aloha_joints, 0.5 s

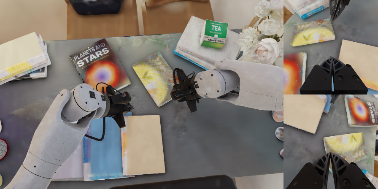R joints -14 -33 -24 -106 15 18 30, 378 -124 67, 19 39 -90, 92 26 31, 0. L joints 85 -60 -62 -109 21 43 -64, 341 43 67, 16 -53 -83, -96 -27 -2, 0. Camera 96 25 881, 34 -3 -94, -9 -100 0
[1.486, -1.044, -1.081, -1.909, 0.359, 0.755, -1.116, 0.00, -0.240, -0.582, -0.413, -1.849, 0.265, 0.317, 0.517, 0.00]

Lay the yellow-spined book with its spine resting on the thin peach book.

[1.364, -1.297, -1.149, -1.663, 0.388, 0.744, -1.036, 0.00, -0.151, -0.965, -0.395, -1.172, 0.308, -0.006, 0.929, 0.00]
